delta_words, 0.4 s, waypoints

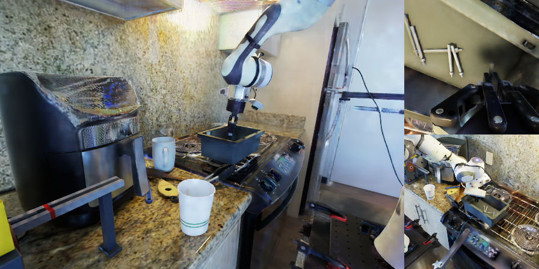R 125 225 811, -13 99 1, -18 -1 -98, 5. Camera 319, 1 25 97, 100 -3 0

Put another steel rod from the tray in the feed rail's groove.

R left 48 up 79 near 91 ccw 12 tipright 2 close 5
